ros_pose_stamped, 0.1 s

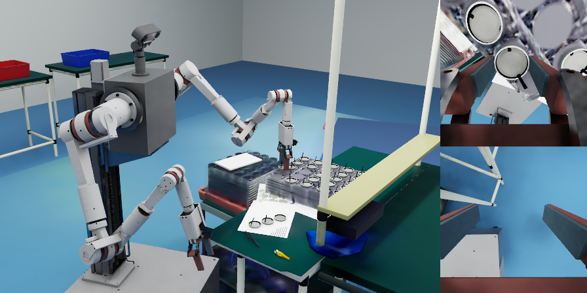R 454 -399 28, 28 1 -96, -2 -100 -2, 78. L 569 299 105, -1 0 -100, 52 -85 0, 46. Base. Camera 898 -1635 902, -29 89 -34, 95 31 0
right_pose: {position: {x: 0.4544, y: -0.3989, z: 0.0277}, orientation: {x: -0.990, y: 0.012, z: -0.141, w: 0.007}}
right_gripper: {position: 0.0782}
left_pose: {position: {x: 0.5692, y: 0.2993, z: 0.1054}, orientation: {x: -0.962, y: -0.272, z: 0.003, w: 0.000}}
left_gripper: {position: 0.0464}
base: {forward: 0.0000, left: 0.0000, turn_left: 0.000}

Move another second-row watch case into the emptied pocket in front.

right_pose: {position: {x: 0.4542, y: -0.3987, z: 0.0275}, orientation: {x: -0.990, y: 0.012, z: -0.142, w: 0.007}}
left_pose: {position: {x: 0.5689, y: 0.2978, z: 0.0991}, orientation: {x: -0.962, y: -0.272, z: 0.004, w: -0.001}}
left_gripper: {position: 0.0274}
